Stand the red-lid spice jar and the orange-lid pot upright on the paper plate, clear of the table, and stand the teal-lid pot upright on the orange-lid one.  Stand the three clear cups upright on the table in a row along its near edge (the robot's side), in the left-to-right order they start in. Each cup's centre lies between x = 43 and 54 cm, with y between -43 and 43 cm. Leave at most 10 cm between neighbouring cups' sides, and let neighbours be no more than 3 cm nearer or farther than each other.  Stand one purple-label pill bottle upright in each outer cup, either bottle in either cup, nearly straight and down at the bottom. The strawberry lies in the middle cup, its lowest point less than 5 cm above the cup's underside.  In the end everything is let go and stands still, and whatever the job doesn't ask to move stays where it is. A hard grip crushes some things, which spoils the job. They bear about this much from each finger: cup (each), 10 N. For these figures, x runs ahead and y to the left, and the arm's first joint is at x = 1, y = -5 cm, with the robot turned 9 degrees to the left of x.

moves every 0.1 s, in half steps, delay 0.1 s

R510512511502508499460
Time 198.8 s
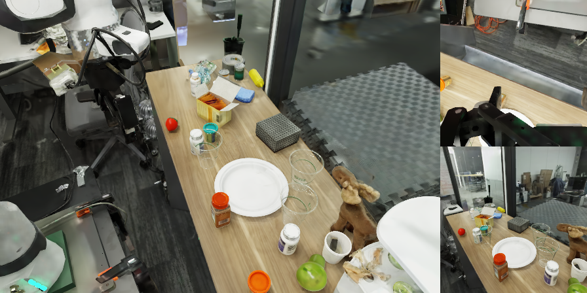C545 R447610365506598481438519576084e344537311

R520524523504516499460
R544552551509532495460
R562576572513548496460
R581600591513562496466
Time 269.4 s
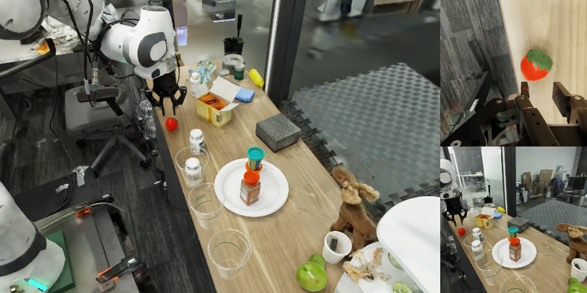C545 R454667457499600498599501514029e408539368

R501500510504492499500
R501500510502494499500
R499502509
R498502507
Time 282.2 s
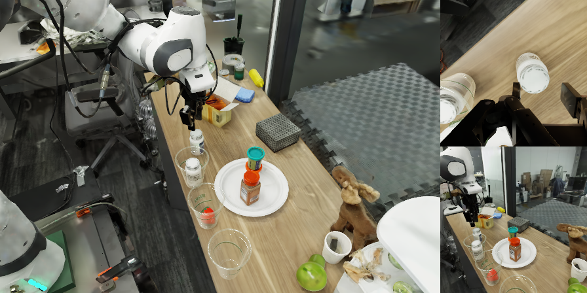C545 R478658431500600501534499594046e407533355

R503500495
R502498493
R502498493
R501498496
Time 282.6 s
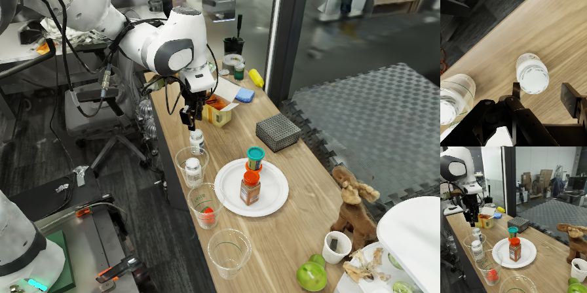C545 R479658431500600500535500594046e408533355

hold
hold
hold
R499512498500500500517
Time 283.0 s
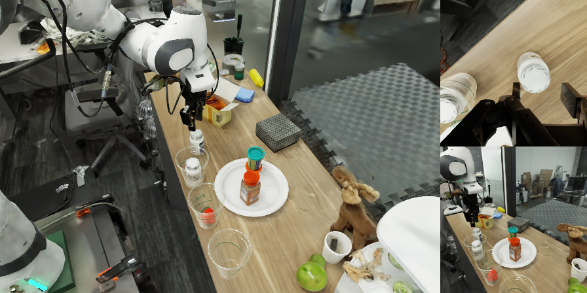C545 R479658431500600500534500594046e408534355

R500524500500500500517
R500548500499500498515
R500566500499500498506
R503568503
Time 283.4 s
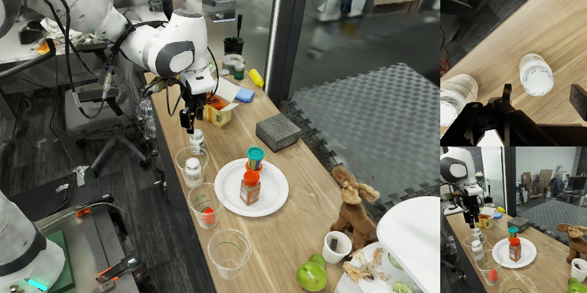C545 R478661430499600499534502594063e409534356

R501562504
R504542505
R504522505505500496500
R504508505505500496500
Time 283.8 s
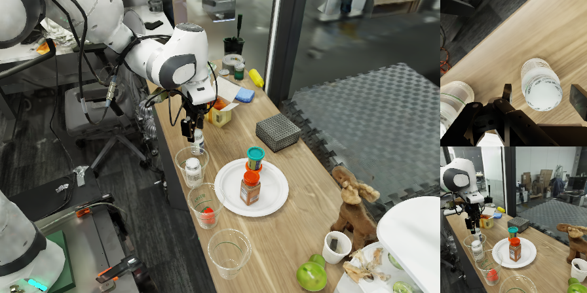C545 R478669430498600498534503594063e412537360

R503502503505500496500
R503502503505500496500
R503502503505500496500
hold
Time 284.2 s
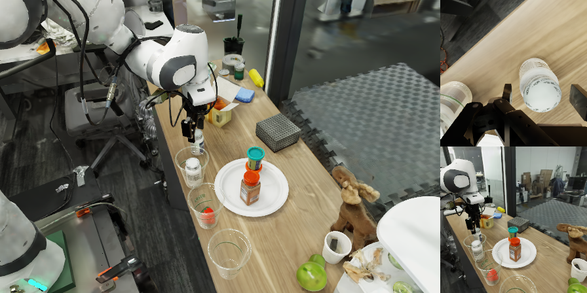C545 R479669431499600498534502594063e413537360

hold
R497500497
R497498497
R499496498
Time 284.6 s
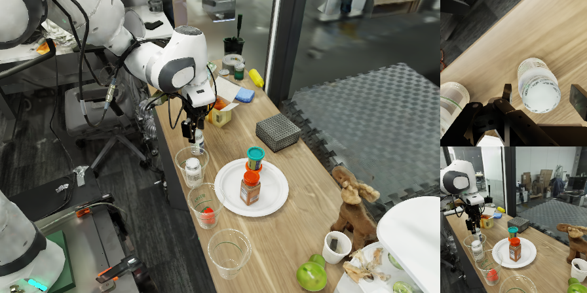C545 R479670431500600500534500594063e413537360

R499496498
R499496498
R499496498500500500460
R497496499500500500460
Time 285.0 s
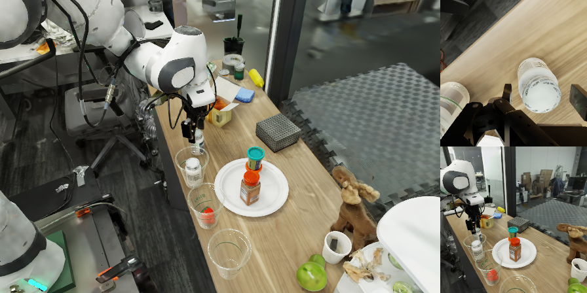C545 R479670431500600500534500594062e413537360

R497498499500500500460
R497498499500500500460
R501482497500500500460
R505464496500500500461
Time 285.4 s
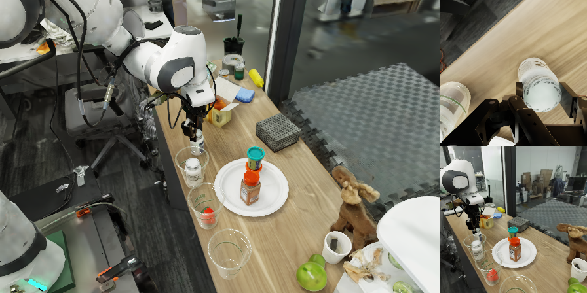C545 R479669431500600500534500594040e412536359

R522430478500500500461
R537402460499500503461
R562388427
R581384406
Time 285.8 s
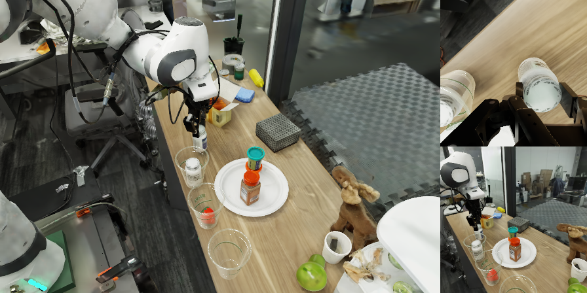C545 R483661428502600500536499593040e410534355

R591398386
R592414377499496504490
R583432369499496504490
R575444364500494506490
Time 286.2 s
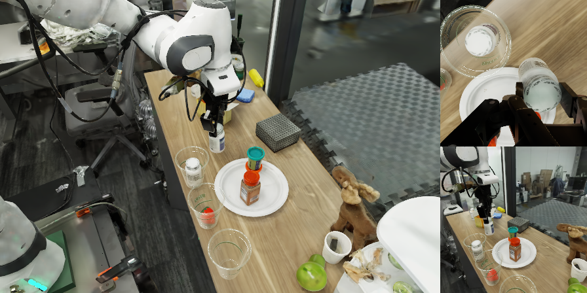C545 R497646409503600500537499593040e406531347

R562452357500494506490
R554456351500494506490
R538462346499496504490
R526466342499496504490
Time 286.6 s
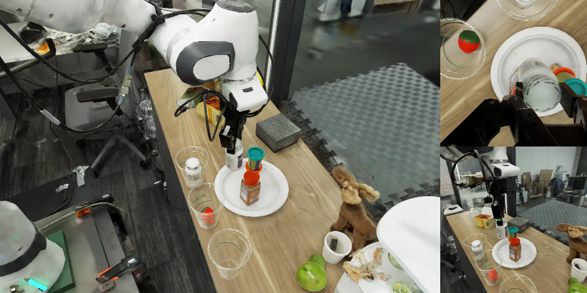C545 R508639386502600500536499593040e405529340

R505474338499494504490
R491478334499494504490
R476484333499494504490
R466488332499494504490
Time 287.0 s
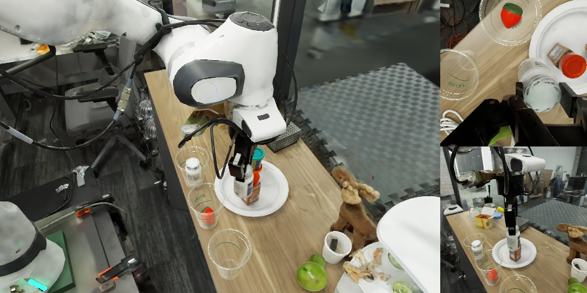C545 R511636360501600500537499593040e401528333

R456494348499494503490
R453498366499492503490
R459506402498492501490
R469510430498492501490
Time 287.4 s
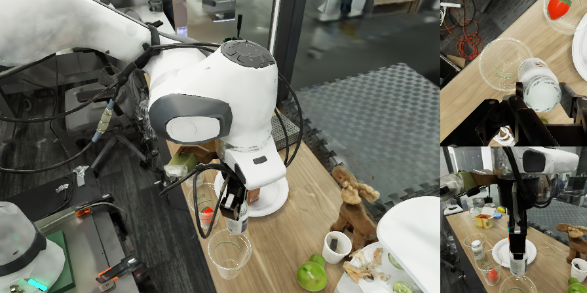C545 R506636337500600501537499593040e395526327

R484508463496494499490
R496504482496494499490
R506500492496494499490
R508498493497494497490
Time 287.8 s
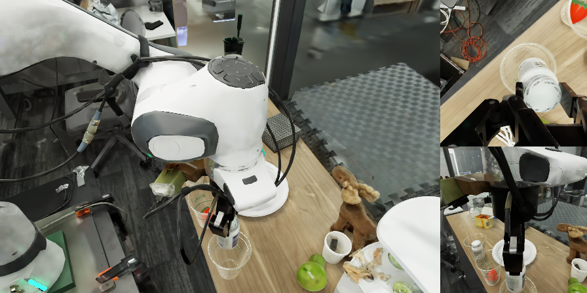C545 R502637331499600501537499593040e392526325

R508498493497494497490
R508498493497494497490
R506498494
R505498496
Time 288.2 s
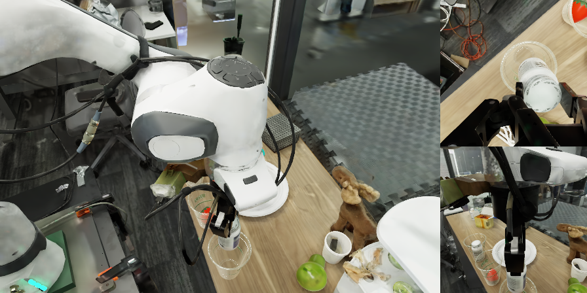C545 R503637330500600501535499594040e392526325

R503498497
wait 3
R501514497
R503528495
R501562496
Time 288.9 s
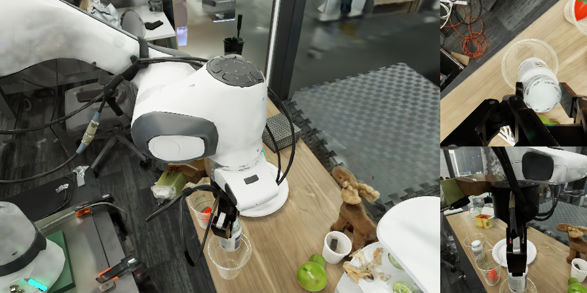C545 R503637330501600500534500594040e392526326

R501594497
R501620497
R502632499
R503624501
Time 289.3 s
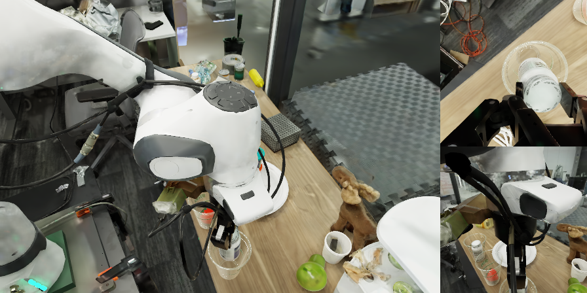C545 R503648329502600499533500594040e397527327

R505612503
R505586503
R507566502
R505540503
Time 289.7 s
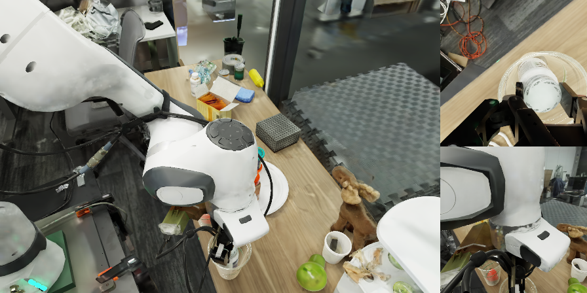C545 R503664329501600499533501594040e406529330

R506524504
R504512505
R504506505
R504506505
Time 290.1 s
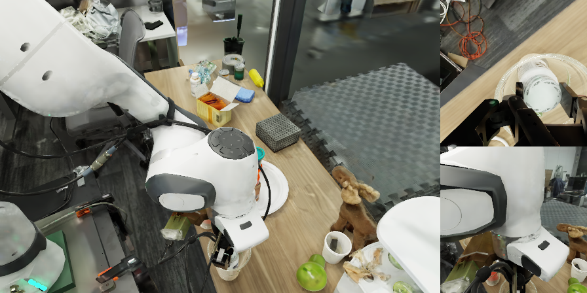C545 R503667329501600499533501594040e409530331

R504506505
R503506503
R503506503
R503504501
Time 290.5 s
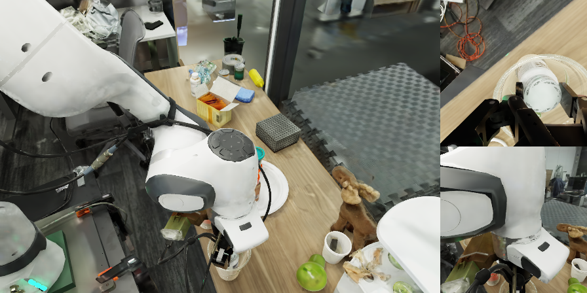C545 R503667329501600500534500594040e409530331

R503502501
hold
hold
hold
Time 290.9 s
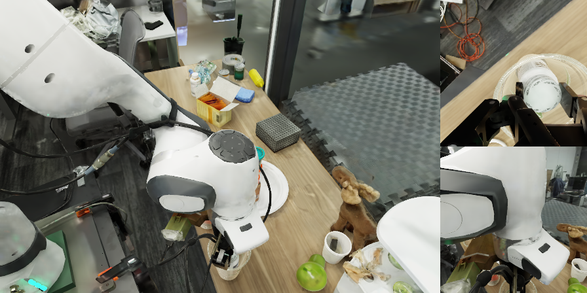C545 R503668329500600500534500594040e410530332

hold
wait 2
R500500500501500502514
R500500500501500502507
R498478501501500502507
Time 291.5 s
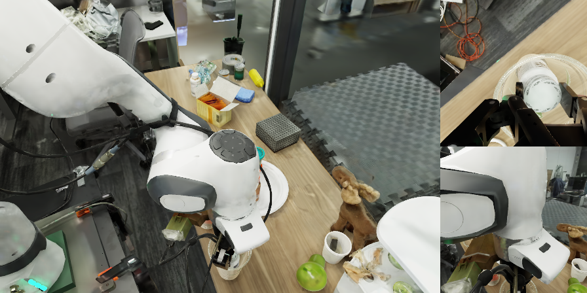C545 R503668329501600500534500594042e410530332

R498458501
R492410507
R485368513
R478344524
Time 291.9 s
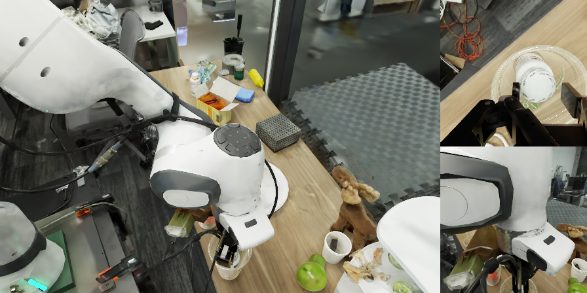C545 R505662330500600501534499594046e407529331

R470338531
R466370532
R465404528494506502500
R471448514494506502500
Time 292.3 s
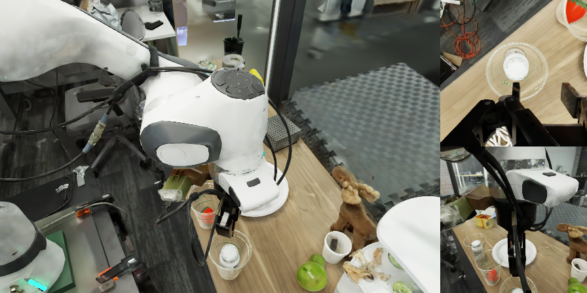C545 R504641335501600503532497595046e395526327

R477476501492506503500
R481494494492506503500
R484500489492506503500
R484500490495506504500
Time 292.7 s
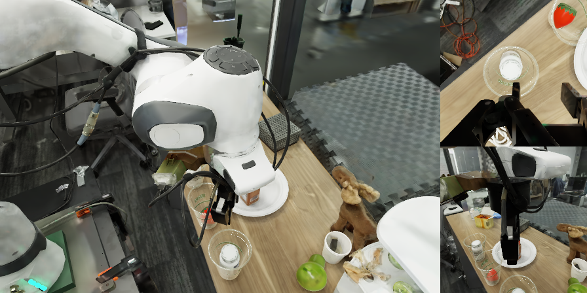C545 R503636338501600503532497595046e391526326

R484500490495504504500
R485498494494504502500
R490498495
R491496499
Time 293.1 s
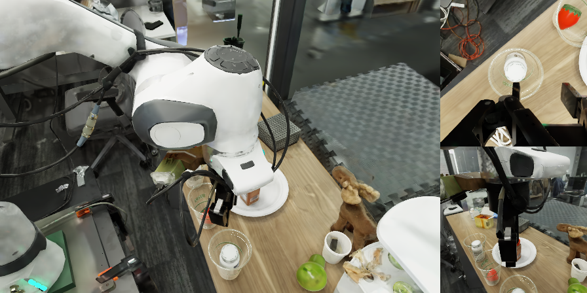C545 R502636336500600500534500594046e391526326

R494498500
R496498499
hold
hold
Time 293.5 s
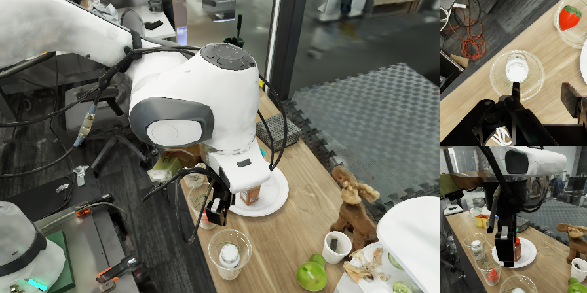C545 R501636336500600499535500594046e390526326

hold
hold
hold
hold
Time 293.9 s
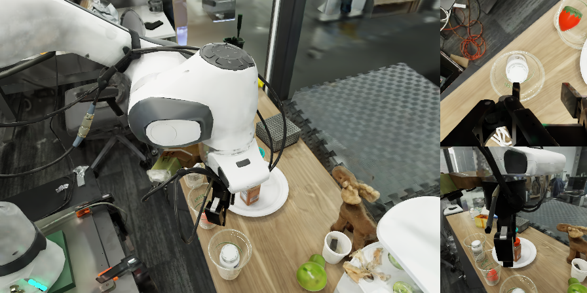C545 R500636336500600500535500594046e389526326

hold
hold
hold
hold
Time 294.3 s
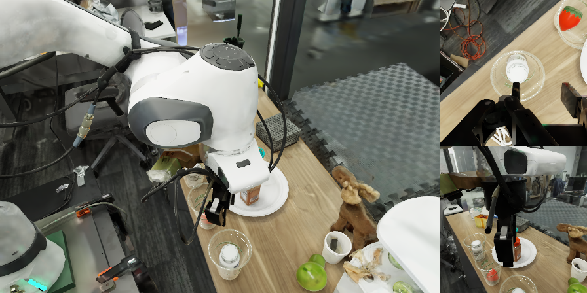C545 R500636336500600500535500594046e389526326

hold
hold
hold
hold
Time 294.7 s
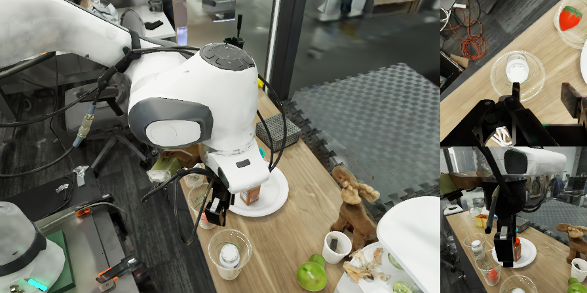C545 R500636336500600500535500594046e389526326

done
